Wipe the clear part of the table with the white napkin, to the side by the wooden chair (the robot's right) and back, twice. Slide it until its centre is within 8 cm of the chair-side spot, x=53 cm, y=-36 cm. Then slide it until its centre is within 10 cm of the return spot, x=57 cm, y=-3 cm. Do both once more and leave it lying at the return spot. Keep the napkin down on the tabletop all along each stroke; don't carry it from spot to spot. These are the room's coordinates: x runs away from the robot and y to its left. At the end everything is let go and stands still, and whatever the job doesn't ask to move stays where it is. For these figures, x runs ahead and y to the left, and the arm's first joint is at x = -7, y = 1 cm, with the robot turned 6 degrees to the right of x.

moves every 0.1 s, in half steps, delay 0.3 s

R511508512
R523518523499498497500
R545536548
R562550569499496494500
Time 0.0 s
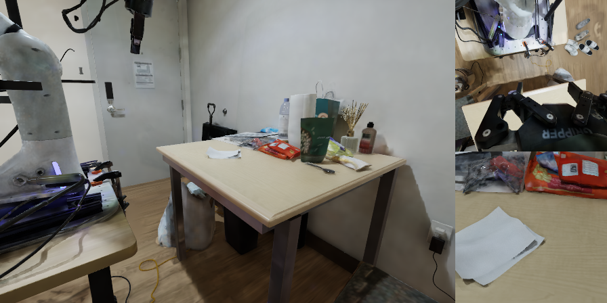C516 R428476428476597505458485589088e340415369

R582570593499494494491
R597584610497494493491
R606594621497494493489
R609596624496494495500
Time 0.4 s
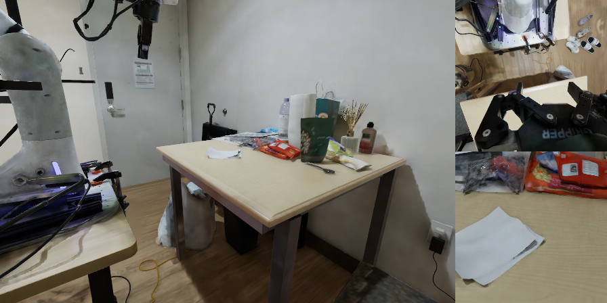C516 R434480434479598506457486589087e345413371

R612596626496494495493
R615594625498494496500
R617596627499494494491
R617600627499494494500
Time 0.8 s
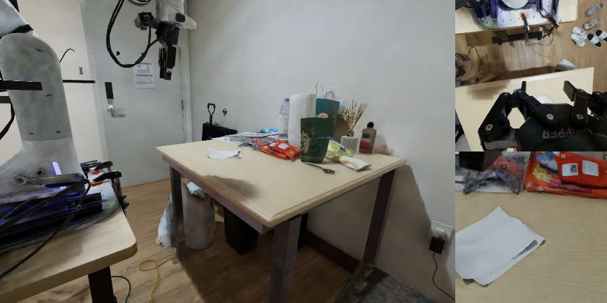C516 R447494449484599504453489587075e359405381

R614604624499494494492
R612608623499494494500
R610614622497494493493
R610618619498494492500
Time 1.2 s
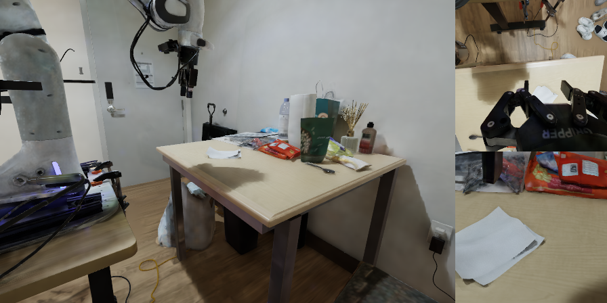C516 R462509465488599503450492586066e379403396

R610624615497494491493
R609630609497494491500
R606636604496494488500
R603642600496494488500
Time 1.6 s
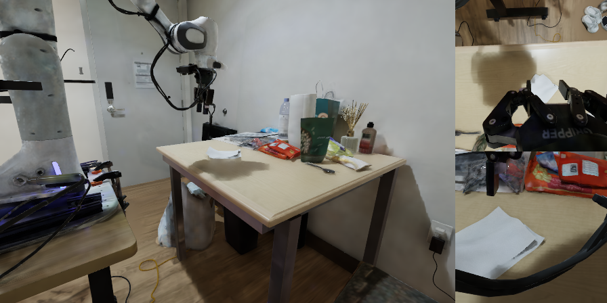C516 R475526480491600502447493584059e397407412

R590634588496494488500
R579624579497496491500
R566598563498496492500
R555574550498498492500
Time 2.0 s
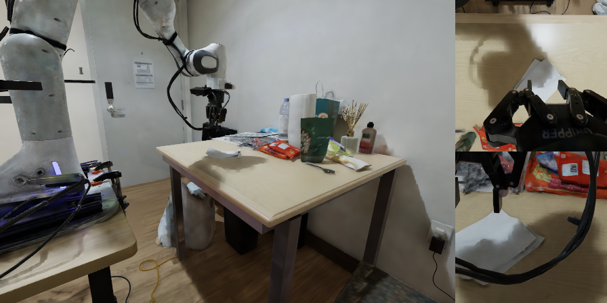C516 R488546493495600501443496582056e413419426

R544540535498498492500
R532516524500500493500
R525500517500500493500
R521492512499502494500
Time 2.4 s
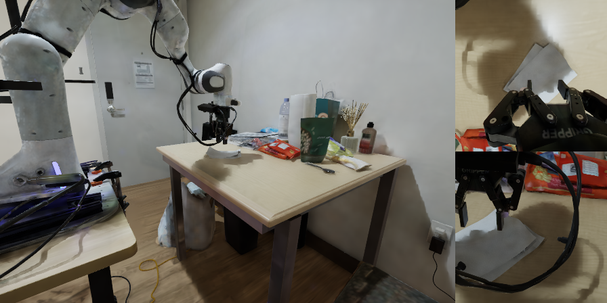C516 R494562500497600500441498581056e422430435

R518492510
R516494509
R511498505
R508502503
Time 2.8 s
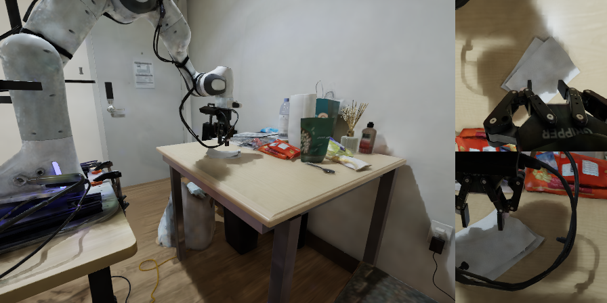C516 R496564502498600500441498581056e424432437

R504502501
hold
hold
hold
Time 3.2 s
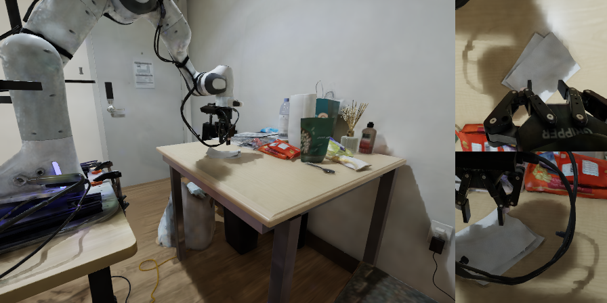C516 R497563503500600500441500581056e424433437

hold
hold
R497498498
R497498498
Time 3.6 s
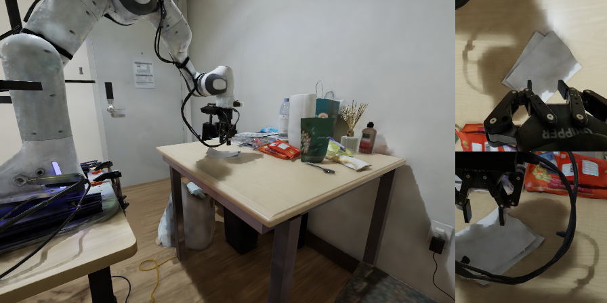C516 R498564503500600499442500581056e424433437

R497498498
R497498498
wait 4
R496510495
R495522489
R495536489
R495548489
R497558493
R501562498
R503560502
R505556503505498496500
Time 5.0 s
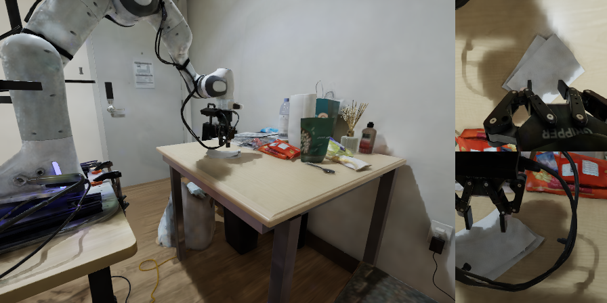C516 R497567502498600498442501581056e425434438

R505548506505498496500
R505548506
R505544503
R505542503
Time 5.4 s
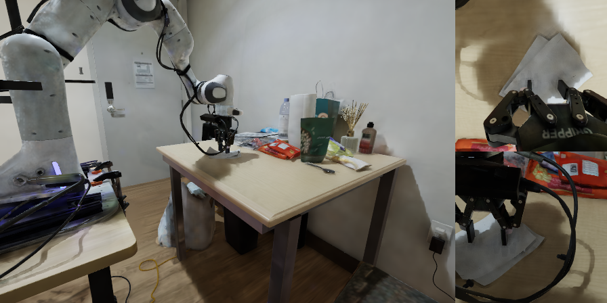C516 R496573501498600498442501581056e426437439

R505540503
R505540503
R505540503
R505540503
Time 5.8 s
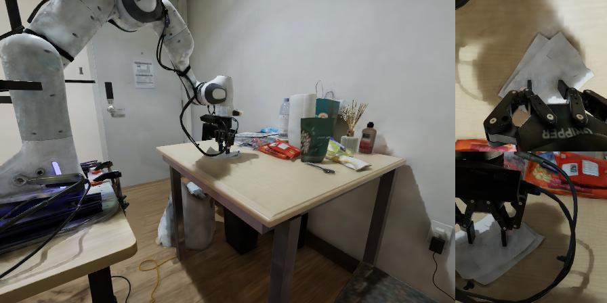C516 R497574501499600498442501581056e426438439

R505540503
R505540503
R514530487
R524520473
R543522445
R561522415
R582522381
R592522359
R597522346
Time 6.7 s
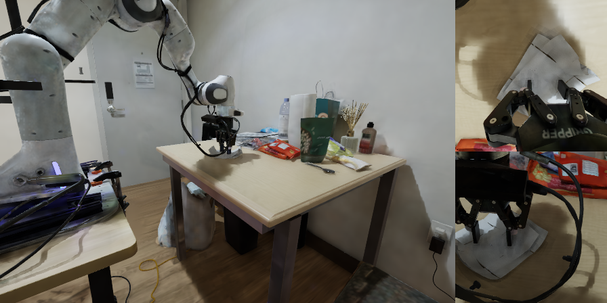C516 R499573498499600498442501581056e427438438

R596524343
R594524346
R595524352506496499500
R598524358506496499500
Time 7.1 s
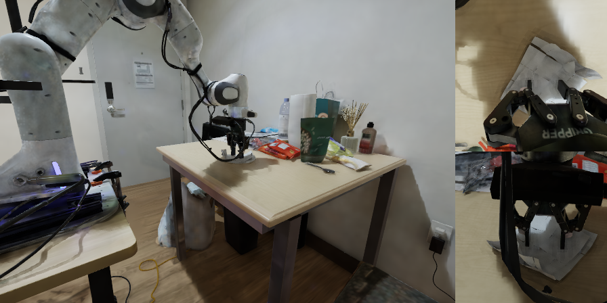C516 R514573478499600498442502582056e433438431

R602522362506498499500
R603522365507498500500
R602522366506498502500
R593522382506496502500
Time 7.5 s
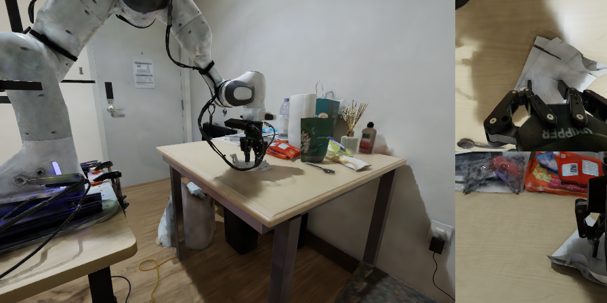C516 R528573453500600497442502582056e439439421

R586522399506496502500
R569522428506496502500
R557522449507496500500
R527522489507498500500
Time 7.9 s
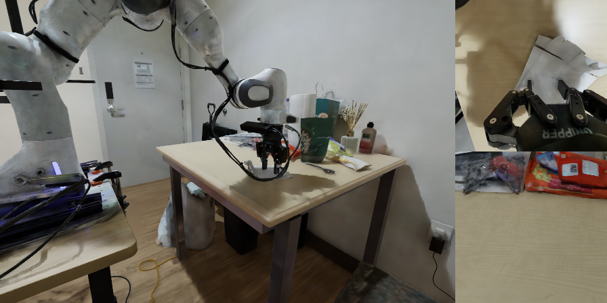C516 R542573431500600497442503582056e445443413

R502522521507498500500
R474522555506498502500
R453520579506498502500
R425520609506500502500
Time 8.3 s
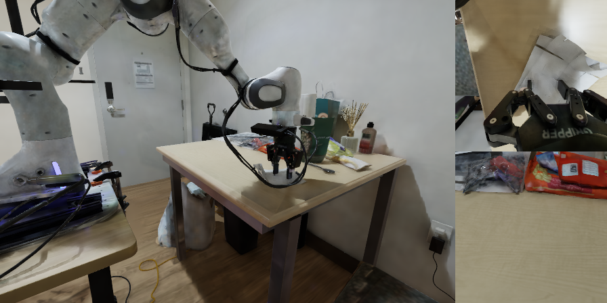C516 R549574422500600497442503582056e448447409

R400520628506500502500
R382520640507502500500
R371520645507502500500
R366520641507502500500
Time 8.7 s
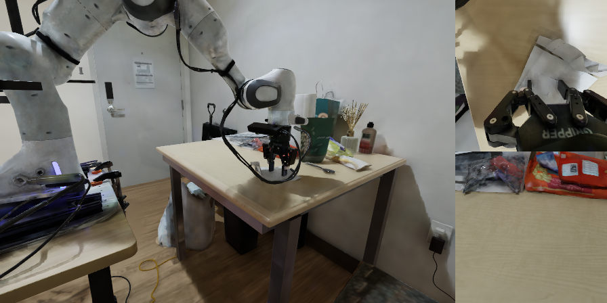C516 R546574432500600497441502580056e446446413

R364520637506502502500
R365520633506504502500
R366520631506504502500
R370520629507504500500
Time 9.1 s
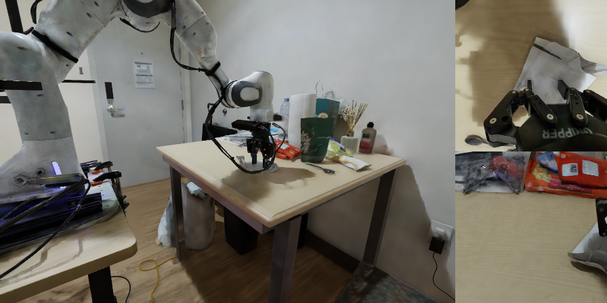C516 R529574457500600497440502580056e439440423

R373518628507502500500
R386518613
R397518597
R418518573
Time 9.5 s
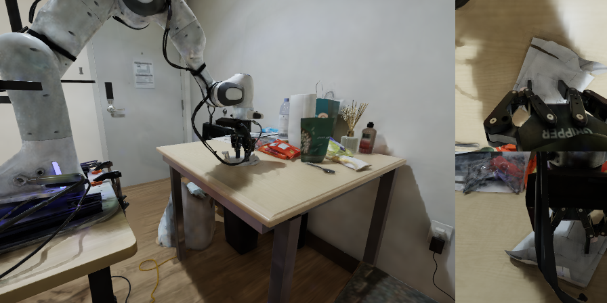C516 R515574475500600498441502580056e433437430

R435518552
R456518528
R469518513
R477516501
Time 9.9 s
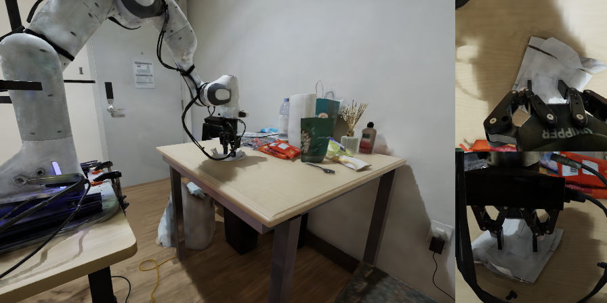C516 R503574490500600498440501580056e428436436

R481516499
R481516499
R481516499
R481516499
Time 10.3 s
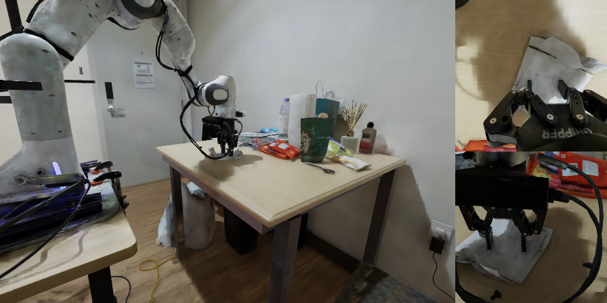C516 R500574493500600498441501580056e427436437

R481516499
R481516499
R481516499
R481516499
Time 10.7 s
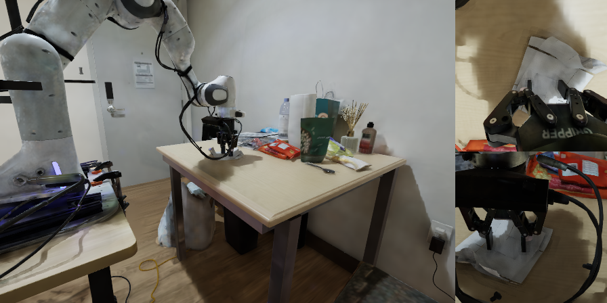C516 R500574493501600499441501580056e427436437

R481516499
R490518486
R502518472
R520518446
R540518421
R564518389
R582520367
R593520355
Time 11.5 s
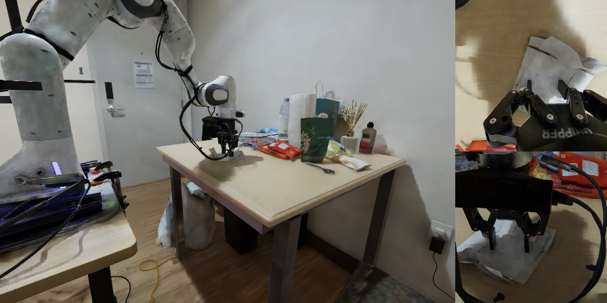C516 R502574491501600499442501581056e428436435

R597520353
R599520357
R601522363
R606522371
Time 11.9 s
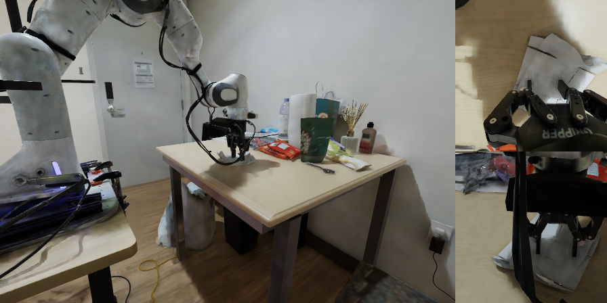C516 R516574469501600499442501582056e434436427

R607522372
R609522373
R611522375
R602522391
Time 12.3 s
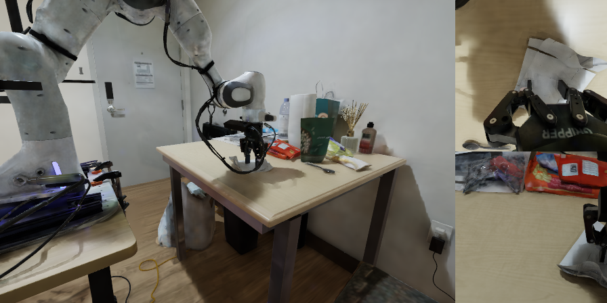C516 R528574450501600499442502582056e439438419

R593522404
R575524430
R561522450
R533522487
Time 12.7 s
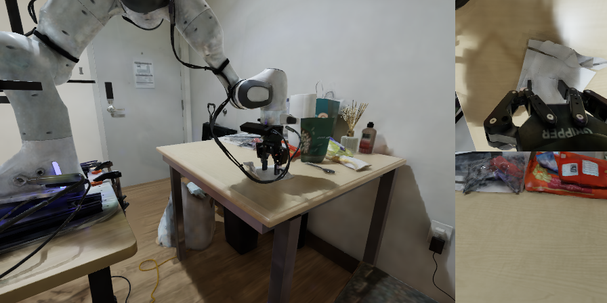C516 R542574430501600499442502582056e445443412

R509522516
R480520550
R459520574
R431520608
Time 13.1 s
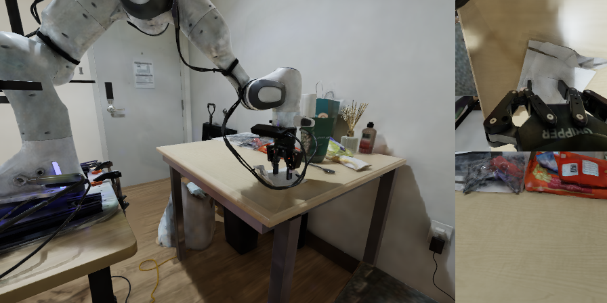C516 R549574422500600499442501582056e448447408

R404520628
R385520642
R372520643
R368520639
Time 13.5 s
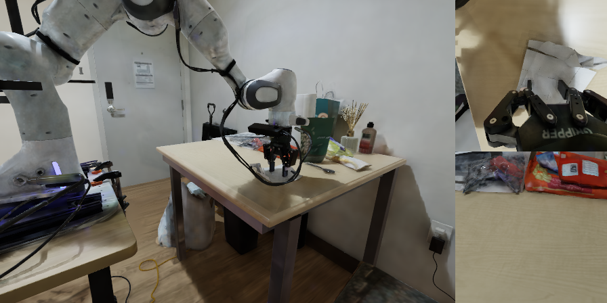C516 R546574432500600499441501581056e447446412

R368520635
R369520631
R370520629
R373520628
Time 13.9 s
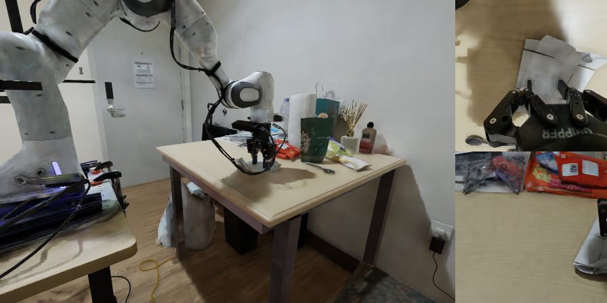C516 R532574454501600499440501580056e440441421

R375520625
R390520611
R401520597
R424520572
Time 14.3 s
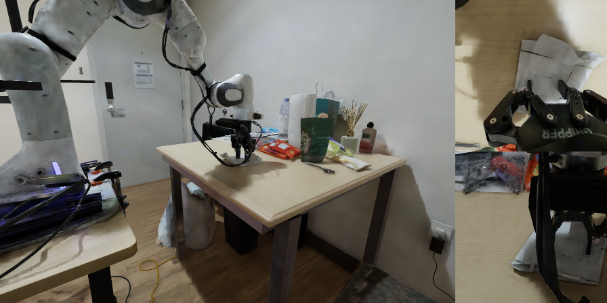C516 R513574477500600499441501580056e433437430

R439518553
R459518528
R473518511
R482518502
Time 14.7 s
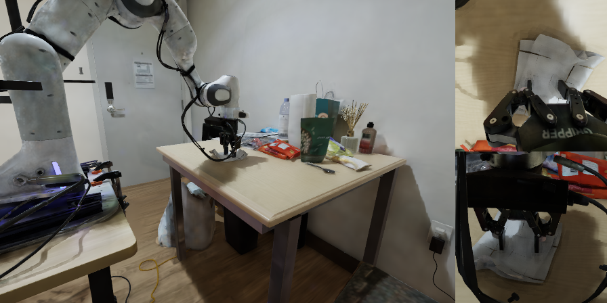C516 R503574490500600500441500581056e428436435

R484518499
R484518499
R484518499
R484518499
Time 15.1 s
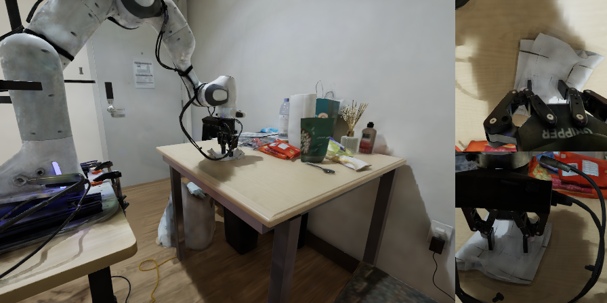C516 R501574492500600500441500581056e427436436

R484518499
R484518499
R484518499
R484500499
R484482499
R481446496502500501533
R478412492502500501533
R473380486500500500530
R467360477499502502521
R457358468499500502513
R449366458
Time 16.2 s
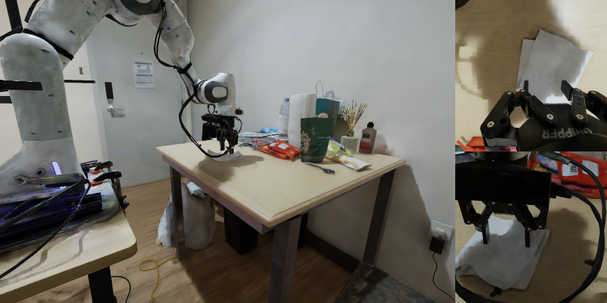C516 R500569493500600500441500581072e425433435

R449392455
R451416454
R464448463
R475472473
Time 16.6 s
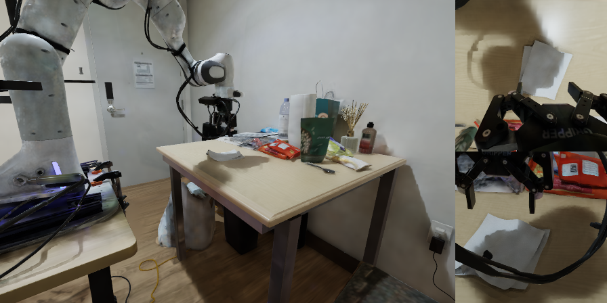C516 R497550491500600500441500581089e418423429

R485488480
R491496484
R496496488
R497492491
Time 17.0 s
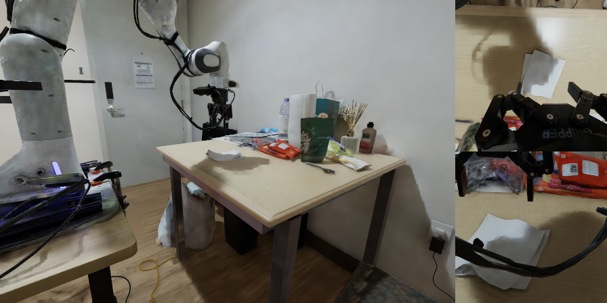C516 R492543487500600500441500581089e412417424

R498492492
R500492493
R499494494
R499496497
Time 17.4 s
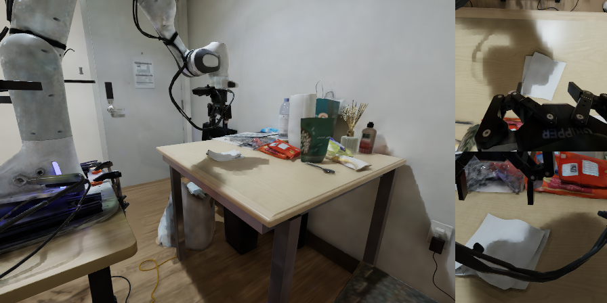C516 R492543486499600500441500581089e412416424

hold
hold
hold
hold
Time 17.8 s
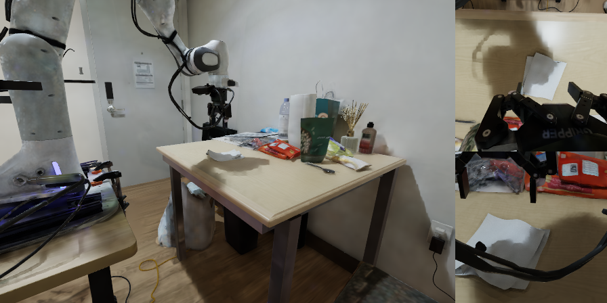C516 R492542485500600500441500581089e411416423

hold
hold
hold
hold
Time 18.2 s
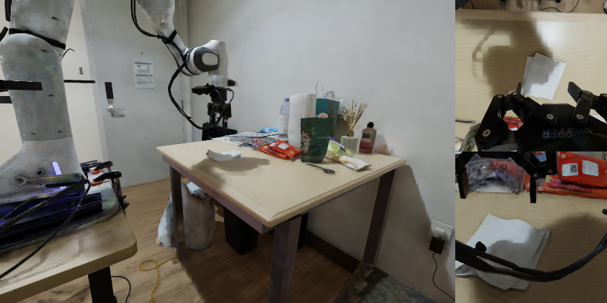C516 R492542485500600500441500581089e411415423

hold
hold
hold
hold
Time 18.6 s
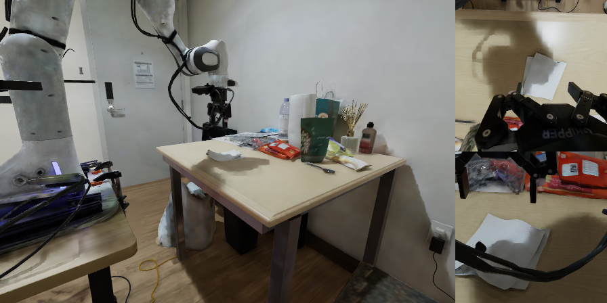C516 R491542485500600500441500581089e411415423

hold
hold
hold
hold
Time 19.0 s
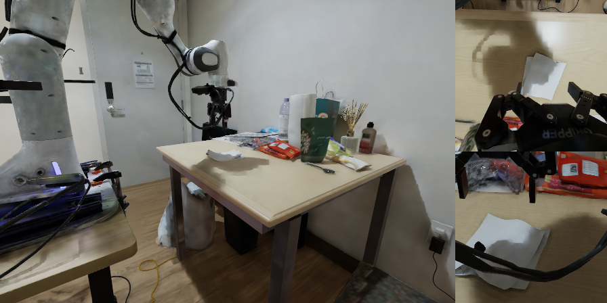C516 R491542485500600500441500581089e411415423

done
